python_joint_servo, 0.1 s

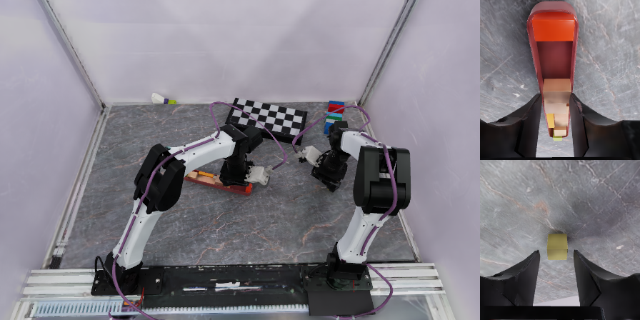R joints -5 105 67 -50 -4 -66, 310 -353 32, 4 7 -100, 88 -48 1, 42. L joints -45 132 109 -66 3 62, 324 11 42, -1 -6 -100, -95 31 -1, 31. Camera -189 -17 906, 57 -1 -82, -2 -100 0
right.servo_j([-0.090, 1.829, 1.170, -0.872, -0.066, -1.155])
right.gripper.move(0.042)
left.servo_j([-0.793, 2.297, 1.900, -1.144, 0.047, 1.089])
left.gripper.move(0.031)

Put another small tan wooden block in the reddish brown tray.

right.gripper.move(0.043)
left.servo_j([-0.781, 2.298, 1.903, -1.151, 0.054, 1.085])
left.gripper.move(0.019)
